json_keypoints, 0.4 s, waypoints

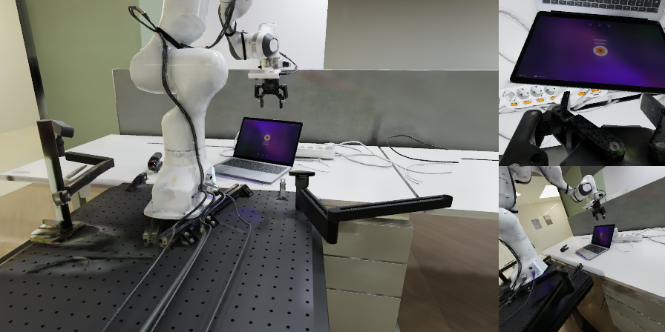R 646 -157 241, 10 -5 -99, 26 96 -2, 84. Camera -780 -333 438, 93 18 -31, 19 -98 0
{"arm": {"points": [633.7, -150.9, 359.9, 632.6, -206.9, 241.6, 660.0, -106.2, 239.7]}}

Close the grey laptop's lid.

{"arm": {"points": [684.9, -163.8, 328.2, 682.4, -218.3, 209.2, 715.2, -119.2, 208.9]}}
